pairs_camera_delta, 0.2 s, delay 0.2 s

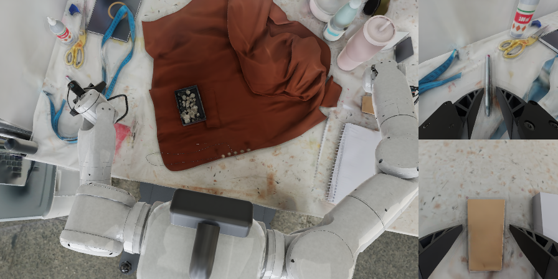R 604 -121 1082, 48 20 86, -13 98 -16, 89. L -436 -163 1088, -47 -31 82, 68 -73 11, 33. Camera 1072, 0 -16 -99

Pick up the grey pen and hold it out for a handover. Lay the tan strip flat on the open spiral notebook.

R: position x=+1 y=+1 z=+11 rotation rx=+0.1 ry=-0.1 rz=+0.0 | L: position x=-6 y=-1 z=+11 rotation rx=-0.2 ry=-0.2 rz=+0.2 grip=-33
